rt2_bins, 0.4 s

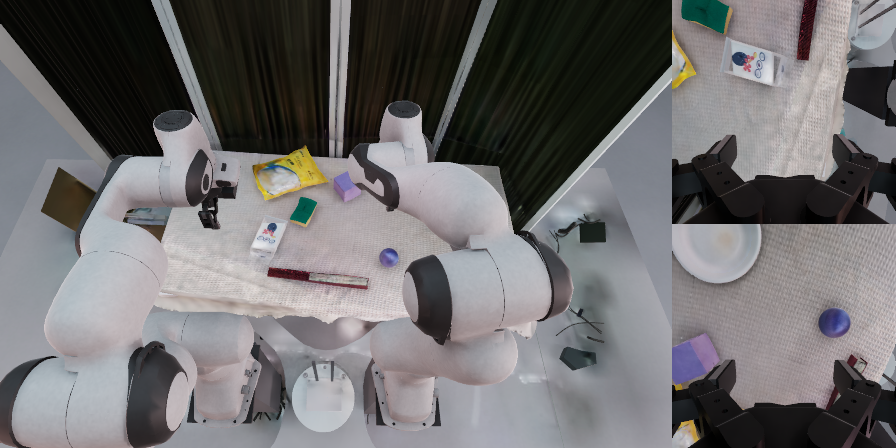R 433 -190 237, -1 -1 -100, -98 -20 1, 85. L 332 255 304, 1 0 -100, -100 0 -1, 85. Camera -187 -43 1165, 49 0 -87, 1 -100 1

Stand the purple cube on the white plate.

0 164 149 106 128 128 147 0 128 128 128 128 128 128 0
